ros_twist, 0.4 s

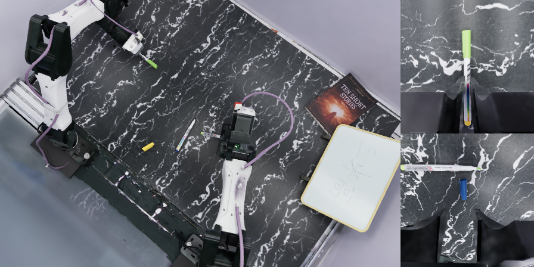R 318 -130 73, 26 17 -95, 47 -88 -2, 40. L 385 330 22, 7 -73 -68, -100 -2 -8, 9. Camera 159 -132 1101, 13 11 -99, 64 -77 0

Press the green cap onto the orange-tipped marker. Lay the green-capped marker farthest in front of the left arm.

right_twist: {linear: {x: -0.001, y: 0.000, z: 0.000}, angular: {x: 0.01, y: 0.00, z: -0.01}}
right_gripper: {position: 0.041}
left_twist: {linear: {x: 0.000, y: 0.000, z: -0.001}, angular: {x: 0.00, y: 0.00, z: 0.01}}
left_gripper: {position: 0.000}
